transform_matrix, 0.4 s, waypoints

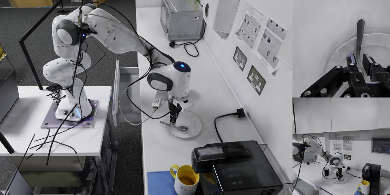R 552 -258 37, -2 1 -100, 28 96 1, 20. Camera 409 -950 819, 1 75 -66, 100 -1 0
matrix: -0.960 0.279 -0.023 0.552 0.279 0.960 0.013 -0.258 0.026 0.006 -1.000 0.037; gripper: 0.020

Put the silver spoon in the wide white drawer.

matrix: -0.958 0.286 -0.001 0.561 0.286 0.958 -0.002 -0.260 0.001 -0.002 -1.000 0.023
